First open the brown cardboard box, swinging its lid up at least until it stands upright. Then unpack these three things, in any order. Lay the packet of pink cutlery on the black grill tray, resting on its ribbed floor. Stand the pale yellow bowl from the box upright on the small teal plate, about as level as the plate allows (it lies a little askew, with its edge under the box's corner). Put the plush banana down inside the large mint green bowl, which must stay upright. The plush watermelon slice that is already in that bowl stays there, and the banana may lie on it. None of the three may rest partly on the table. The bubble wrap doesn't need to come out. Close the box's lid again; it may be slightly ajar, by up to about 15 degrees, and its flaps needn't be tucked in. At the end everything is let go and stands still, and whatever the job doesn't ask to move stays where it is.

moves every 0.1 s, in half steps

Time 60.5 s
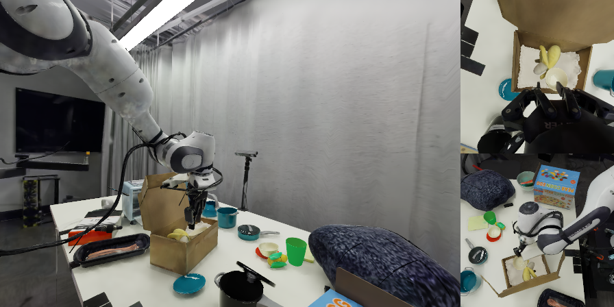C503 R469578424490598518528486595045e417458323

R490580517506498495500
R491570516505498496500
R495550514505500496500
R496536512504500495500
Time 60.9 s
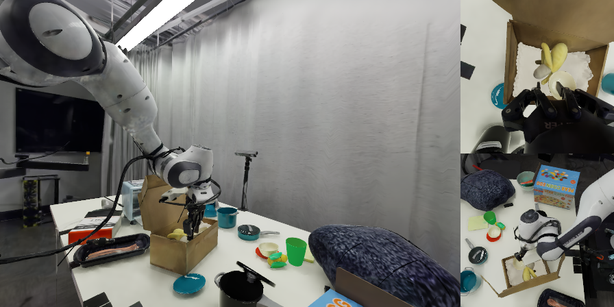C503 R467588425489598518527485595045e419461328

R499522512504500495500
R499516512504500495500
R500508510506500495500
R500504510506500495500
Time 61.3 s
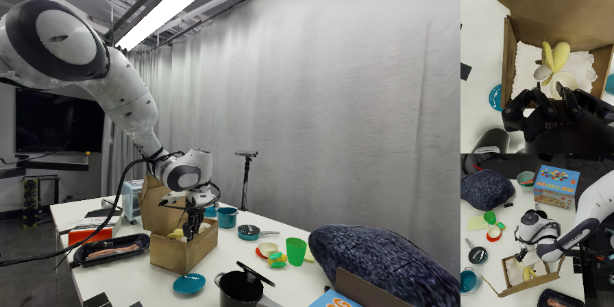C503 R467590425490598518527485595045e420462329

R500504510505500496460
R500502507504502495460
R500502507504502495460
R500502507504502495467
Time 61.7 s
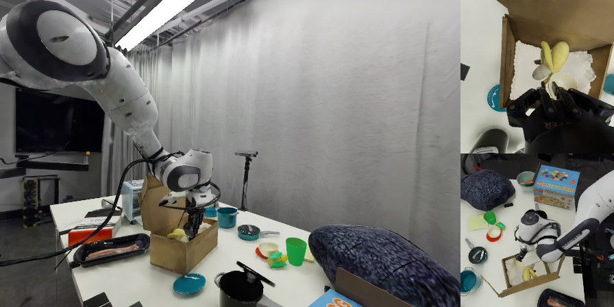C503 R468590426490598519527484595018e420462329

R498504503502502497476
R496504499501502498486
R495504496500502500493
R496502495500502500493
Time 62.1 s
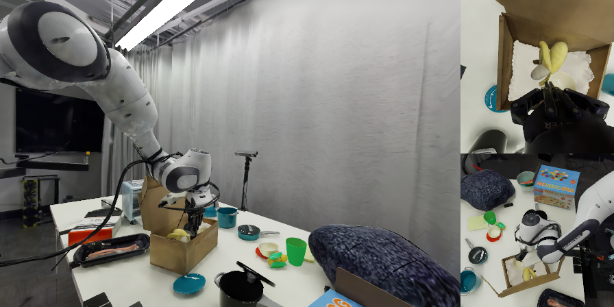C503 R468591427492597521527482595007e420462329

R496502495500502500493
R496500495
R496500495
R498498496
